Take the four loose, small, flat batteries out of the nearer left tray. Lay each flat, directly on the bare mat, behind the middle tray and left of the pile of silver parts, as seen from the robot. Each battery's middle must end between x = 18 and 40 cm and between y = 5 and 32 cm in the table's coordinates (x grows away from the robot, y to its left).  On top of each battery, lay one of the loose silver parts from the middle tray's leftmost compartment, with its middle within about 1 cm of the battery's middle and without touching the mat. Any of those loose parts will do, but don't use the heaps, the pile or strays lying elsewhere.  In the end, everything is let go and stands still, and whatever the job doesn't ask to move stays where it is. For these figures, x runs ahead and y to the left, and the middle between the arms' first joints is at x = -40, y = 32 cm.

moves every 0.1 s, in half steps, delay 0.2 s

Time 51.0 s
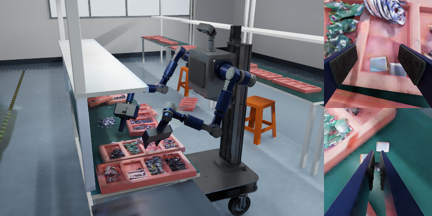C520 R438699685476579443407499538007e508654777 L488702641470580553587500549066e577664611

R498508495500508500494
R495506496500508500494
R497506497500508500494
R499506497
R499506497498504499494
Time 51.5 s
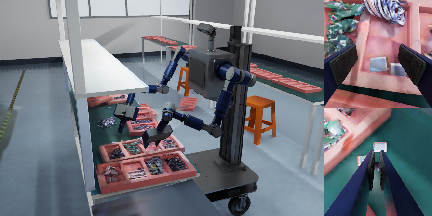C520 R437700684472579445411499545007e509655776 L488702641470580553587500549066e577664611

R499506497498506499494
R499508497501506498494
R499508497501506498494
R499508497500506500494
R500504500
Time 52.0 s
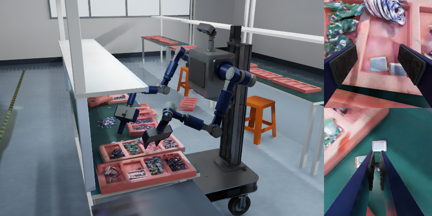C520 R437703684470579447413500549007e510655775 L488702641470580553587500549066e577664611

R500504500500504500494
R499508497499506497494
R499508497
hold
hold
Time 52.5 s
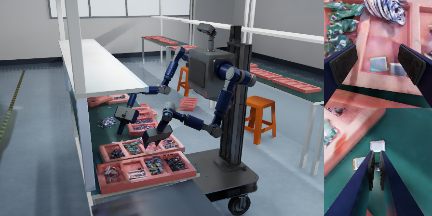C520 R436704683467579448415500552007e511655774 L488702641470580553587500549066e577664611

hold
hold
R495500490 L502502501501508498473
R488502481 L504504501499516497473
R489500483 L500500500498512499490
R489500483 L500502500500506500500
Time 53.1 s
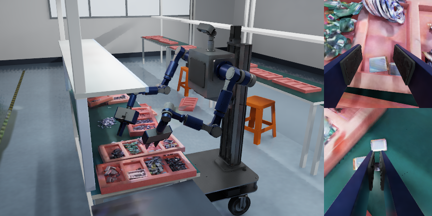C520 R436705682468579448415501553007e511654773 L488703641473580554589500546046e576663611

R487502478 L499504502500504500500
R483500475 L499504504500504500500
R483500475 L499502504500504500500
R489500483 L499502504
R489502483 L499508502
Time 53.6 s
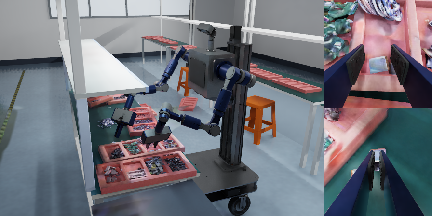C520 R432706677468579448415501553007e507648769 L488704641476580555592500540040e574662610

R486508480 L500512500498500499500
R485506478 L501514498
R491504484 L501510498
R494510492 L500510500498500499500
R497520497 L500512500
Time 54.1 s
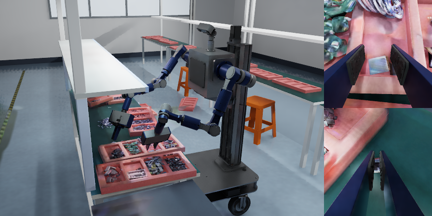C520 R429707672468579448415501553007e504640765 L488706642477581554592499540040e574662610

R499516497 L500512500498500499500
R501510498 L500510500
R500508500 L499504497498492499500
R500508500 L498498493498484499500
R500502500502502501515 L501500492500484500500
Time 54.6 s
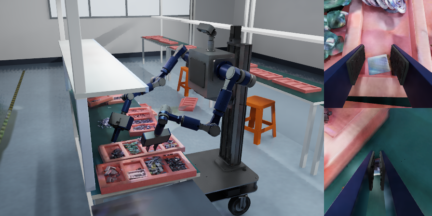C520 R428711671468579448415500553007e502637763 L488708641477582553591500541040e574662610

R500498500500502500515 L502502494500484500500
R500500500499500502507 L502504494500484500500
R500500500 L504504495500484500500
R502488501 L503502497500490500472
R499476502 L503502499500498500472
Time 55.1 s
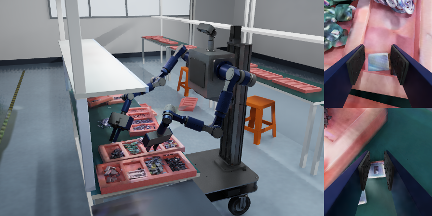C520 R427710671466578448416500554021e502637763 L488708640469582549585500553040e578666612

R499480502 L500500500500500500482
R505482504500490500529 L500500500500500500482
R509478505500482500529 L500500500500500500482
R505478504500486500509
R509480505500480500500
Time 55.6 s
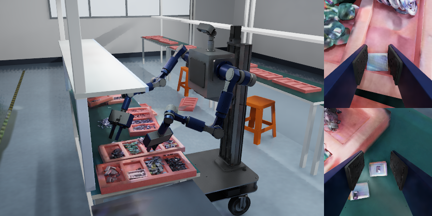C520 R429705671469579446413500549045e503638764 L488708640467582548583500556031e580667613

R514478507500472500500
R508484507500480500500
R510484508500480500500
R516482510500472500500
R512484508500478500500
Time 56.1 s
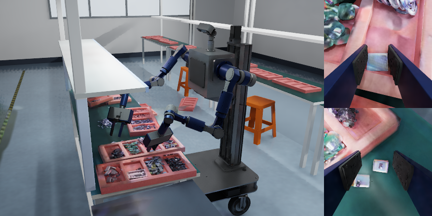C520 R432701673481579442405500531050e499637767 L488708640467582548583500556031e580667613

R513486511500478500500
R521486514502472501500
R517488512503476499500
R518490510503478499500
R521490514502476501500
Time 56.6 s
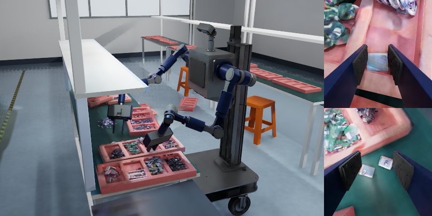C520 R436697675495580440400500507050e495632768 L488708640467582548583500556031e580667613

R522490516502476501500
R521494518502478501500
R522496516502478501500
R522498516502480501500
R516498514502484501500
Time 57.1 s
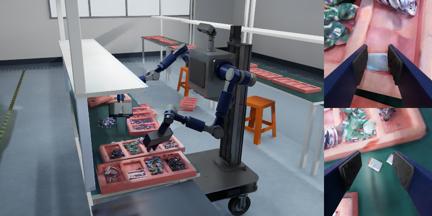C520 R442695679508581442401500486050e492627769 L488708640468582548583500556031e580667613

R518500515504484501500
R522500516504482501500
R524500517502480501500
R522500516502482501500
R522500516504482501500
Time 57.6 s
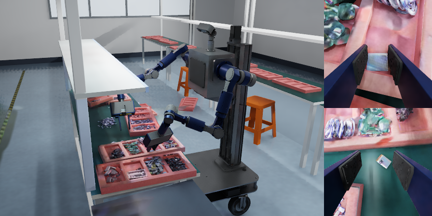C520 R448695683518582445405500469050e490624769 L488708640468582548583500556031e580667613

R523502519504480501500
R521500518503480503500
R522500516503482503500e502508501
R522500516502482501500
R523502519502482501500
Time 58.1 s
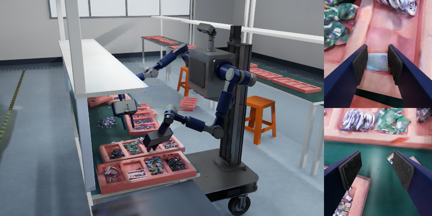C520 R454694687526584451412500453050e489622769 L488708640468582548583500556031e580667613

R523502519503482503500e504512499
R522502516503480503500
R523502519504480501500 L500498500
R521500518503482503500e507512498 L501494503
R522500516501482503500e509520499 L501492504
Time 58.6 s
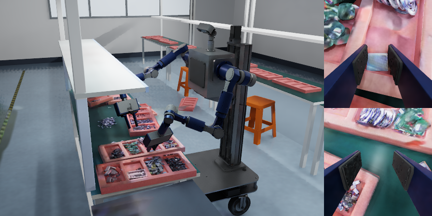C520 R460695692533585459421500438050e489622770 L488708640468582548583500556031e580667613

R524502517502482501500 L499490504
R524502517503480503500 L499486502
R523502519503480503500 L500480500
R523502519501482503500 L500478500
R521500518501482503500 L500478500
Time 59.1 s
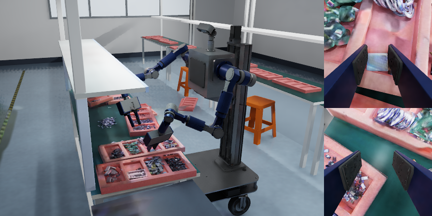C520 R465694697537587466433500426050e490624770 L488706640468582547583500556031e579666613

R522502516501482503500 L497476501500498500490
R519502513501484503500 L495472502500496500490
R519502513501486503500 L495472502500494500490
R516500514501486503500 L494472504
R516502514501486503500 L494472504500496500490
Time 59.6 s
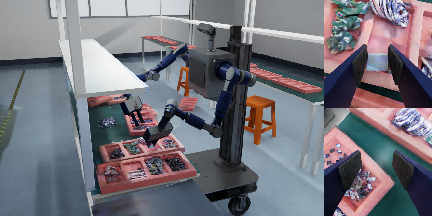C520 R470694701540588473445499416050e491627770 L488700640467582547581500558031e577665613

R514502509501490503500 L495478502
R512502508502490501500 L488484509500496500490
R513502511502488501500 L484486515500494500490
R513500511501488503500 L481486519
R514500509501490503500 L481486517499496502490
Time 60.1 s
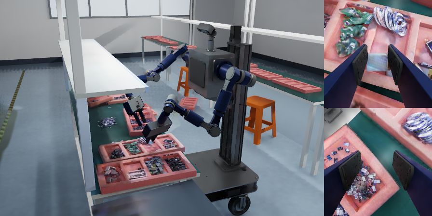C520 R474694704542588479455500411050e492629770 L486694642466582546579499561031e575664614

R516502510501490503500 L481486517500494500490
R515502512499488502500 L481486519500494500490
R513502511499488502500 L481486517500494500490
R514502509501490503500 L483492517
R514502509501490503500 L481498519500496500490
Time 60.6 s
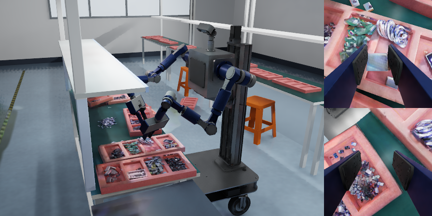C520 R478693706542589483464499407050e493631771 L481691646464582544576499565031e571663617

R513502511501488503500 L480500520
R513500511499488502500 L480498520499496502490
R514500509499490502500 L478498520499494502490
R514502509501490503500 L479500522
R514502509502488501500 L479500522502496501490
